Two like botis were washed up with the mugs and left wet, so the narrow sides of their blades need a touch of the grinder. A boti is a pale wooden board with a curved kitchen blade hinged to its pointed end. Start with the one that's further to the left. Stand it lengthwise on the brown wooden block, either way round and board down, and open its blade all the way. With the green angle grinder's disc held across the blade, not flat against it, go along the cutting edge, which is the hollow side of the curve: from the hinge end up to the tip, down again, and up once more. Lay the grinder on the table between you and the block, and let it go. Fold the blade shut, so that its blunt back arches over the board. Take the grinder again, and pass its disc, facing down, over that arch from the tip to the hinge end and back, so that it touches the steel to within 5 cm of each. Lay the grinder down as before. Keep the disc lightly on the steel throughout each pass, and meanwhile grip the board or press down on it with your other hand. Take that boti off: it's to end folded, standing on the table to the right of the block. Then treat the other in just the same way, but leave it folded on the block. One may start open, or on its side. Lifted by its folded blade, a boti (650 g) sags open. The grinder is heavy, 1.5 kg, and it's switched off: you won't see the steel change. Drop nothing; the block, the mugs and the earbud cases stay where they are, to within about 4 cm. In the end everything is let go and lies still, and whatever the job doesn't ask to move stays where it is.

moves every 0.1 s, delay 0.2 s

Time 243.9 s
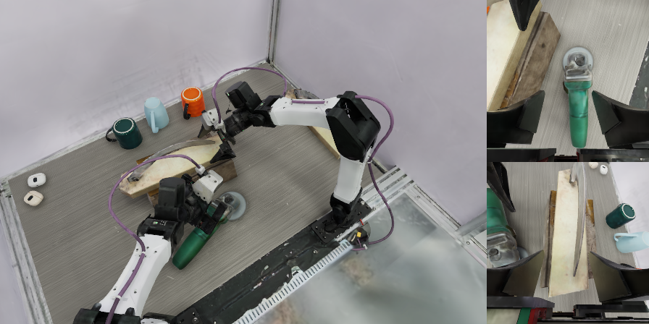C557 R472703392416542465453479586088 L476710352543561566579509439089

L500515480488501500500
L500511484491501500500
L500508488493501500500
L500505492495500500500
L500502495
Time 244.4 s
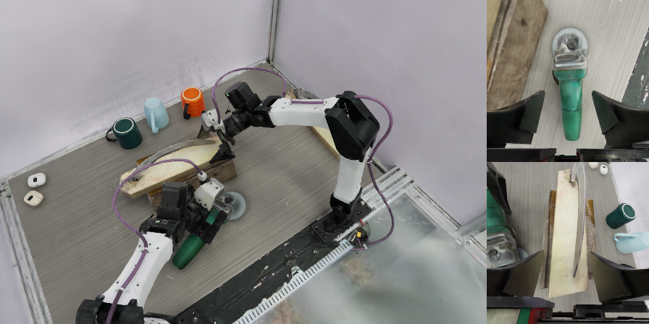C557 R471703392416542465453479586088 L475718346543571555578501438089

hold
L500498501
L500498503
L500497503
L500497503
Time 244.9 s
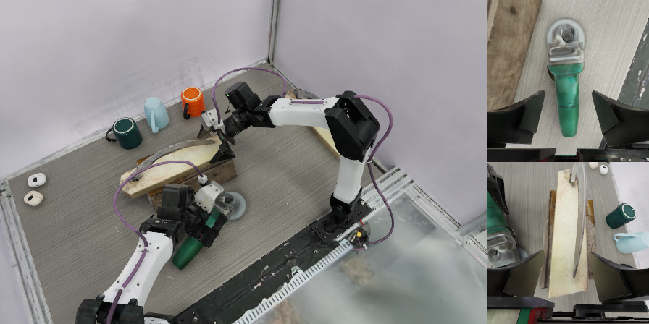C557 R471703392416542465453479586088 L475720343543574552578499437089

L500497503
L500497503
L500497503
L500497503
L500497503
R493502501505503505500 L500497503
R486503503511505511500 L500498503
R489515499508503507500 L500498503
R492517496504501504500 L500498503
R489503506502499503500 L500498502
R489498514501498503500
R489496518499498501500
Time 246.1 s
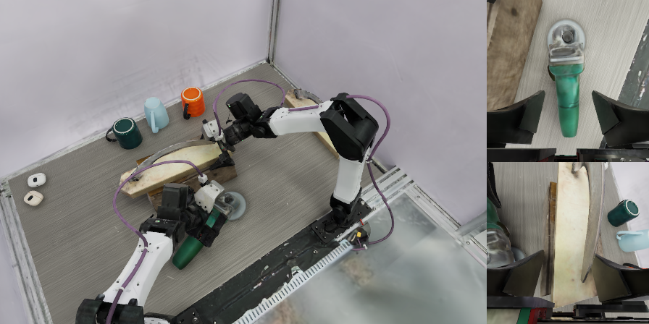C557 R471710391415542468456475586088 L475719344543574552578499437089

R490498517496497499500
R495503513488498495500
R500507507481499491500
R500507507480500491500
R500505507481501492500
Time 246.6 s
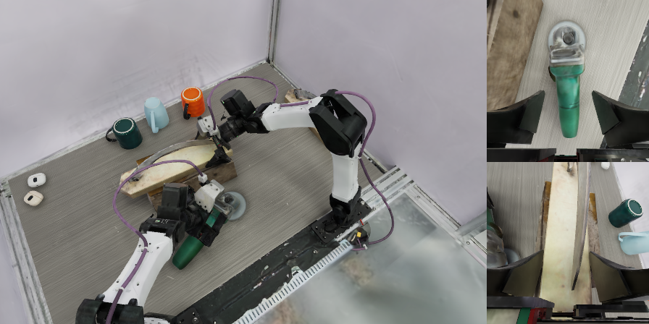C557 R467712394417541463453481586088 L475719344543573553578499437089

R500505505486501494500
R500505504490502496500
R502506500495501498500
R504508497498501499500
R504508497498501499474
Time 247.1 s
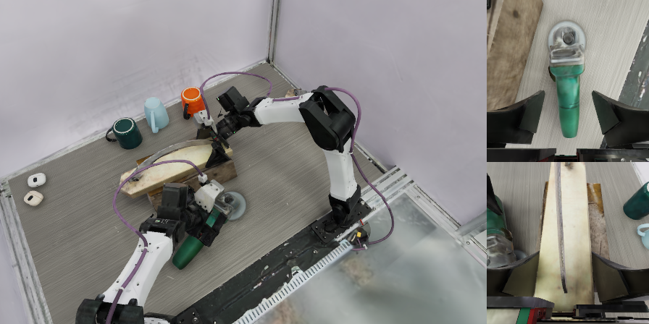C557 R467715395420540457453501588088 L475719344543573553578499437089

R504508498498501498474
R503508499498501497479
R503508499498501497479
R503508499499501497479
R502502500500501498490
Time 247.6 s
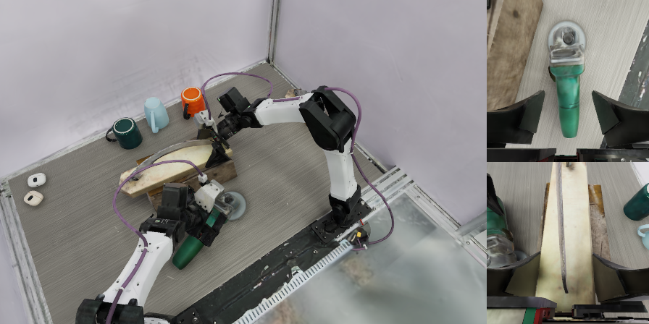C557 R467715395419539456452501588084 L475719344543573553578499437089

R501496501501501498490
R502484501501501499490
R502473502500501501490
R503457502499501503490
R502441502498500506490
R502443501498500507490
R500445502499499508490
R497448503502499510490
R496449503503498511490
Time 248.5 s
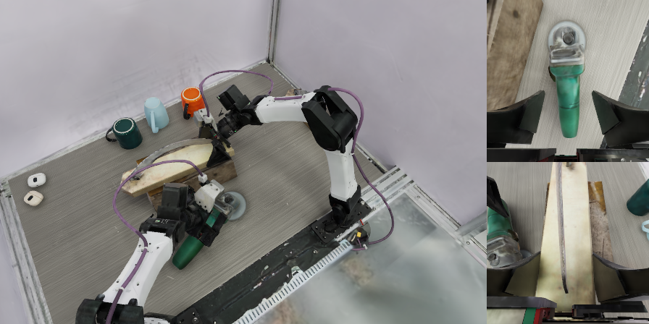C557 R469713394420541456454506589084 L475719344543573553578499437089

R495449504503498512490
R495450503503498512490
R494451504504498512490
R491454504505497513490
R488459502507495514490
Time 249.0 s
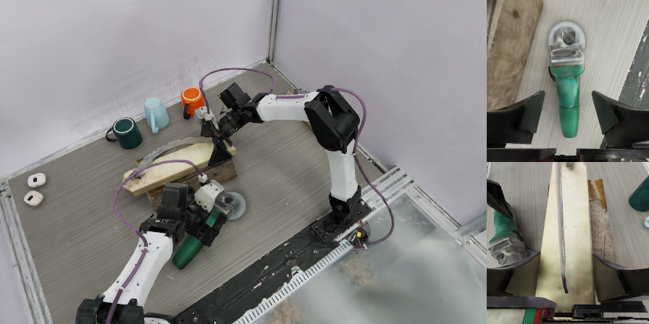C557 R470712394421542456456510589084 L475719344543573553578499437089

R489468499506495513490
R492483496503495509490
R494494495501495506490
R496501496500496503490
R497504498
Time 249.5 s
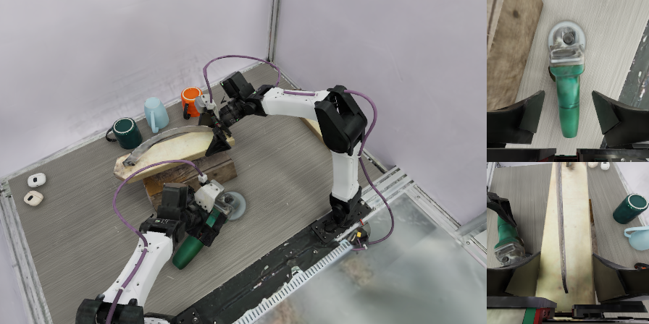C557 R469700396417537458456502590084 L475719344543573553578499437089

R498506499
R498507501
R499507501
R500508501
R500508501
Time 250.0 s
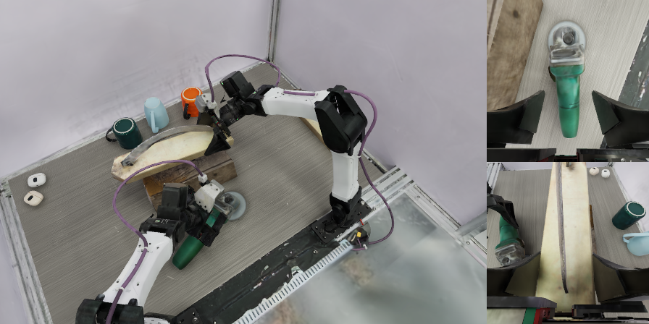C557 R468698396417534456453500588084 L475719344543573553578499437089

R500508501
R500506500
R500503500
R500501500
hold
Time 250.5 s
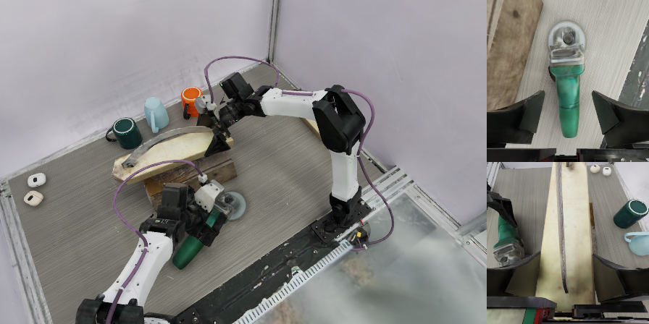C557 R468700396417535456453501588084 L475719344543573553578499437089

hold
R514491519502518503490
R527483539503535506490
R544482544504545506490
R553475552505551506490
R552470554507551507490
R552472551507550507490
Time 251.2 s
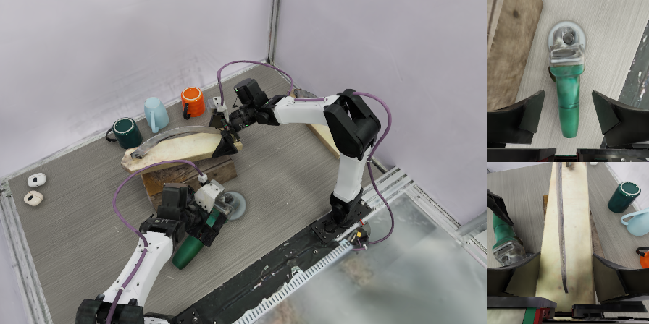C557 R477703399410535473473504596084 L475719344543573553578499437089

R555478547506549506490
R558482547505550506490
R563484548505551505490
R565484550506552505490
R568483549506553505490
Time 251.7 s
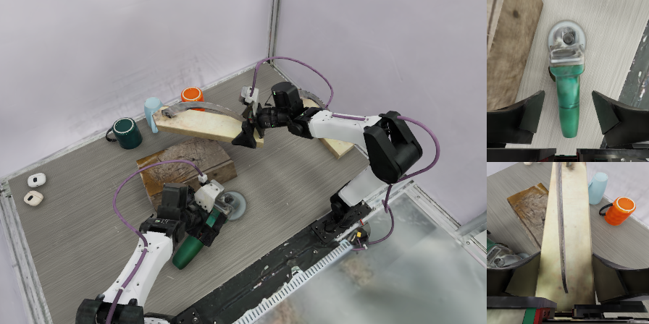C557 R496699409408535518520503598084 L475719344543573553578499437089

R571485547506553504490
R573486546507553505490
R574488545508553506490
R560499543510545507490
R546509540512537508490
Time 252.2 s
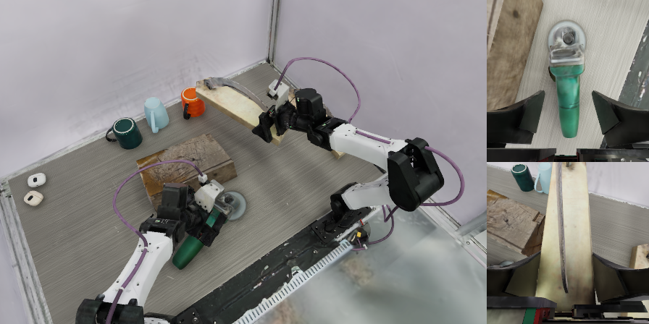C557 R514697418423535554558503581084 L475719344543573553578499437089

R529515533514526508490
R517515528515518508490
R512509526517515508490
R511502527519514509490
R510497528521514510490
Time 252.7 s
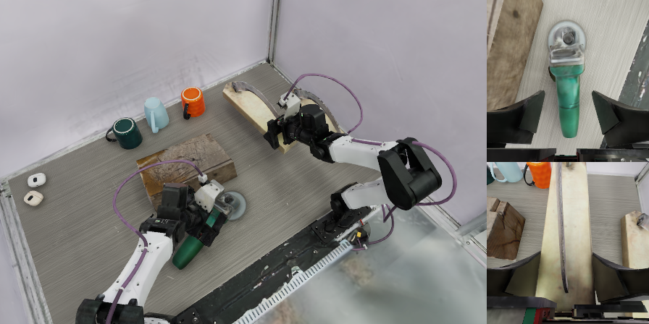C557 R526715422441540570577503564084 L475719344543573553578499437089

R510495527521514510490
R511496526521514510490
R512496525521514510490
R515500520516514506490
R518502516512514503490
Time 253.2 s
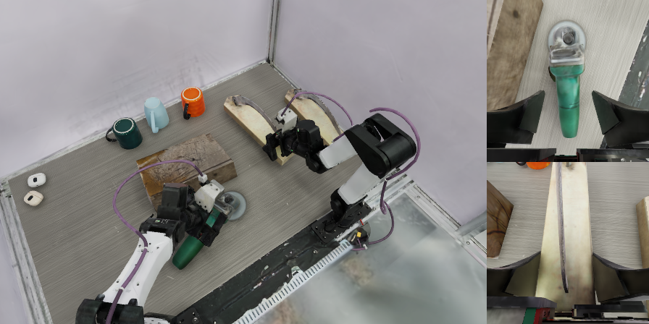C557 R526731422441540570577504564084 L475719344543573553578499437089

R521501511508514500490
R524511505503514497490
R530521497498514493490
R535533489493514489490
R537536486490514488490
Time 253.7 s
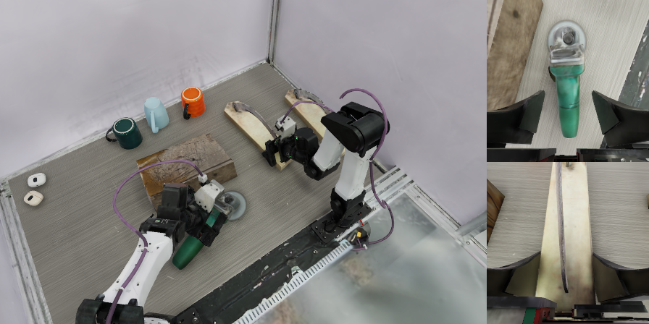C557 R526739422440539570577504564084 L475719344543573553578499437089

R539540483488514486490
R538538483488514486514
R538538483488514486505
R538538483488514486505
R538538483488514486500
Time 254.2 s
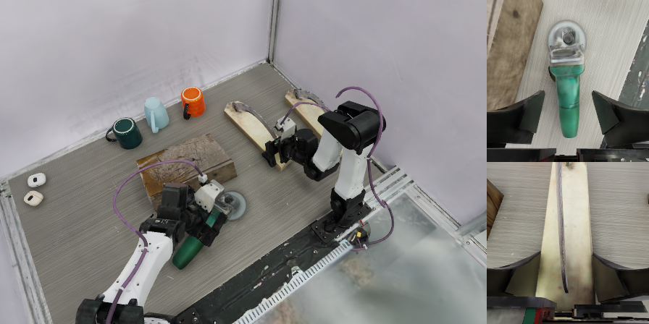C557 R526739422440538570577503564084 L475719344543573553578499437089

R538538483488513486500
R538538483488513487500
R539535481485513484500
R539531480482513482500
R538519480479513481500
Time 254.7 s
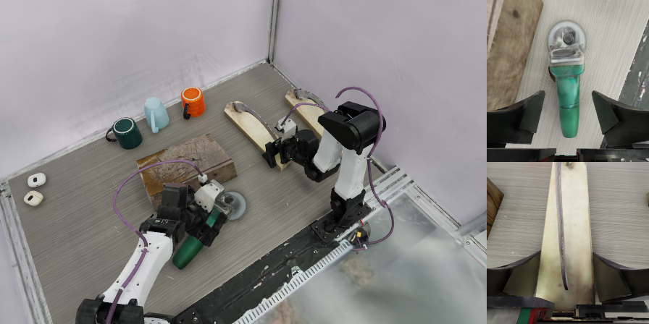C557 R527739422440538571577503564088 L475719344543573553578499437089

R538510478478512480500
R534498481481511483500
R530488486486509485500
R529484487488508486500
R528483488489508487500
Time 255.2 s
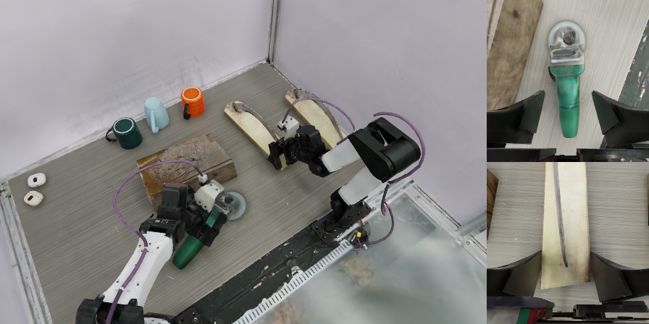C557 R532736416447553566579504561088 L475719344543573553578499437089

R527480488490507487500
R526477488491506488500
R526475488492505489500
R526473488493504489500
R536475490494501489500
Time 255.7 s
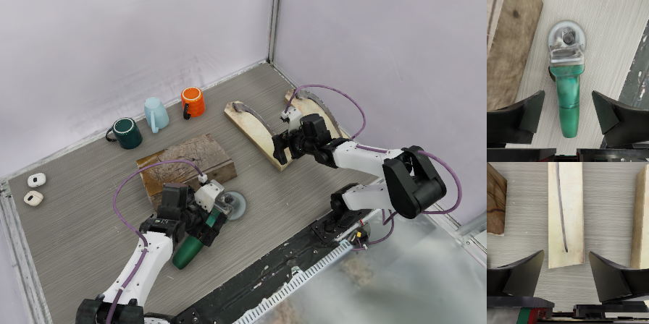C557 R536725412450560562580504560088 L475719344543573553578499437089

R546476492495498489500
R558480501500498490500
R560482508505497492500
R559491510504497493500
R558496511503497493500
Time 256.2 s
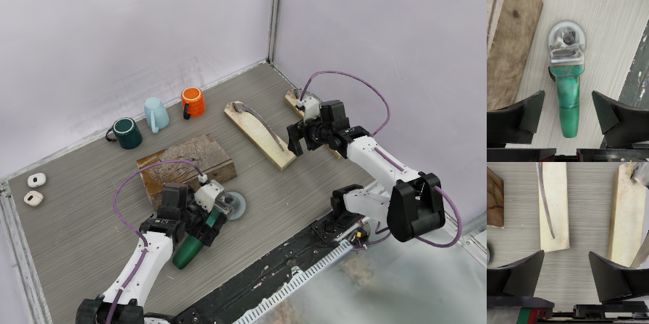C557 R546714412453564561581503558088 L475719344543573553578499437089

R558495512504497493500
R559493513505497493500
R560497520509499492500
R560500526514500490500
R536510532518502492500
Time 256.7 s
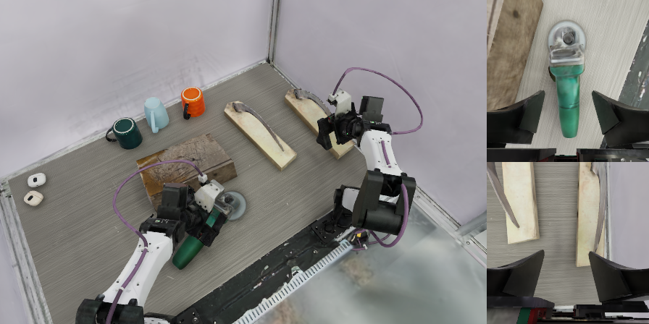C557 R573712418459561567585499553088 L475719344543573553578499437089

R516516538521504494500
R494526532519501497500
R485527528517499499500
R490518524516499498500
R496510521515498498500
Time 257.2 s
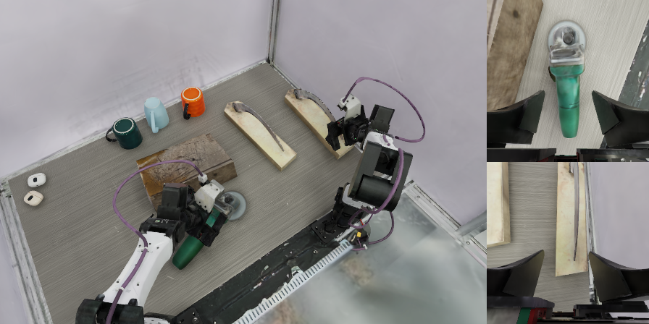C557 R581722426460551576585489552088 L475719344543573553578499437089

R502499518512500497500
R505494514509501497500
R506493509506503497500
R505498504502503498500
R505502501499504498500
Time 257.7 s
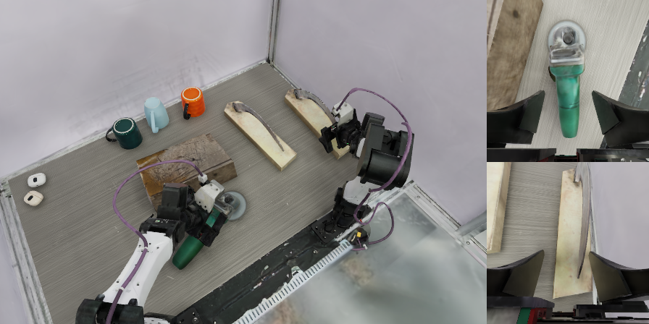C557 R578727432456540580582483554088 L475719344543573553578499437089

R504505499498504499500
R504505499497504499500
R504505499498504499500
R504503500498503499500
R502502499
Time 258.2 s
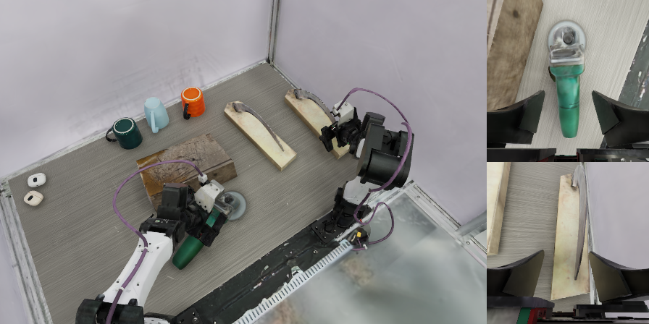C557 R578726432457539581583481553088 L475719344543573553578499437089

R501501499
hold
hold
hold
hold
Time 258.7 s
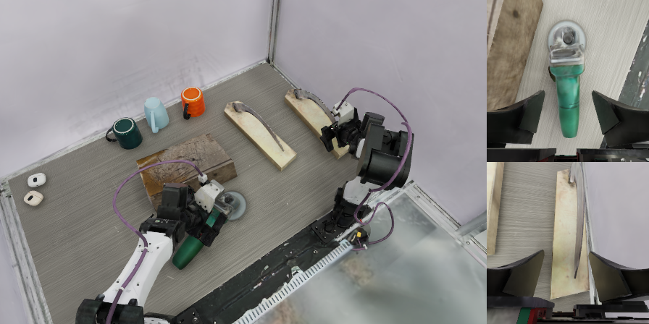C557 R579727432459540582584481551088 L475719344543573553578499437089

hold
hold
hold
hold
hold
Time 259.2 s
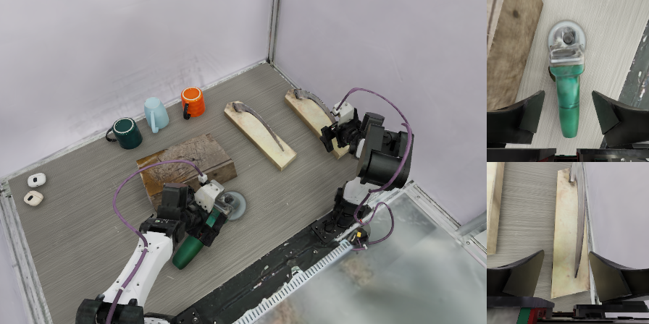C557 R579727432459541582584481551088 L475719344543573553578499437089

R502499510510500493500
R504498519519500487500
R502512514514499490500
R502520506507500494500
R509507511506499496500
R514496517507497497500
R517497517503497500500
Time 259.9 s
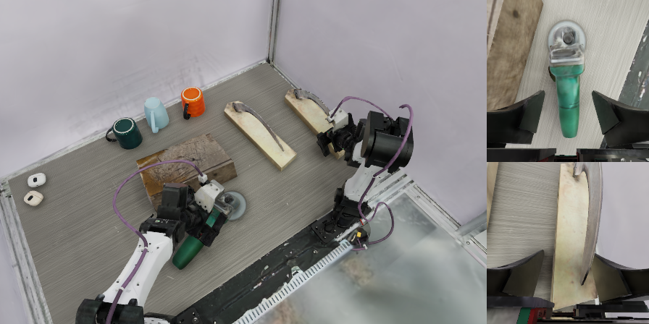C557 R577734433459539583582476552088 L475719344543573553578499437089

R519500515500497502500
R513506509494498510500
R506512502489498517500
R507513502488500518500
R507513503489501518500
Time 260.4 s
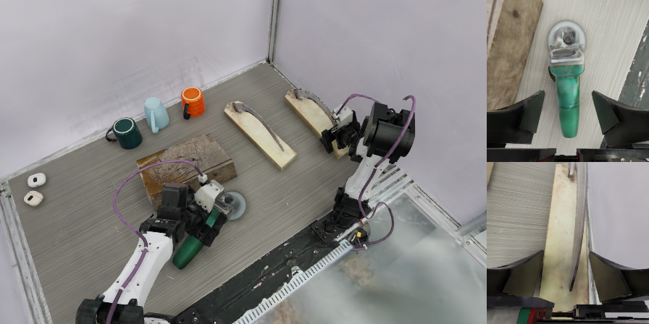C557 R581735437455538581582481555088 L475719344543573553578499437089

R507511503492501514500
R506509504495502510500
R503507501498502505500
R501505499
R501504499501501501474
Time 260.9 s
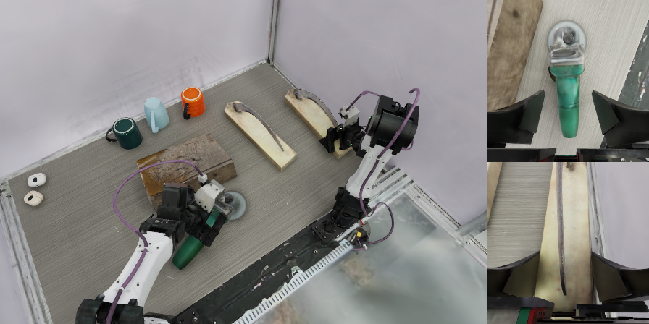C557 R582739437449539577584501555088 L475719344543573553578499437089

R501504499501501501474
R502504499500501500479
R503504499500501500479
R503504499500501500479
R503497498
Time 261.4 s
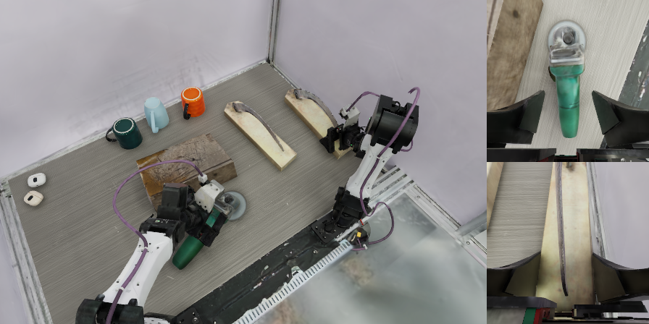C557 R581739437449538577584502555084 L475719344543573553578499437089

R502491497499501499490
R502472496
R502454496500501500490
R502437498503500501490
R502426504506499501490
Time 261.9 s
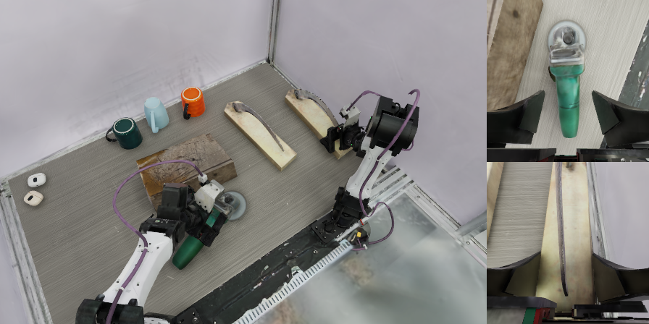C557 R581737435450540577584504553084 L475719344543573553578499437089

R503414512511497501490
R505402518515497500490
R505397519517496500490
R503396516517495501490
R500416513516494501490
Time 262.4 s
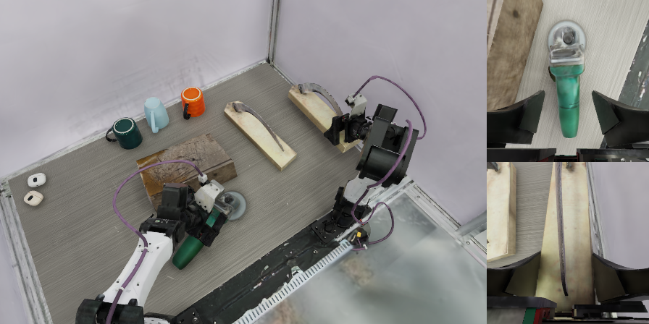C557 R581724432452545575586510549084 L475719344543573553578499437089

R497436510515493501490
R494452508515493501490
R493457509515492500490
R494454512517492499490
R496452515519492498490
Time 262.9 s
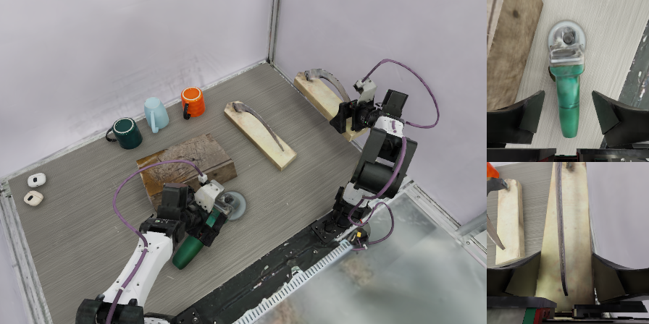C557 R583709432454545576588512546084 L475719344543573553578499437089

R496452515519492498490
R495456514518492498490
R494467510515493499490
R494482506509494500490
R495495502504496501490
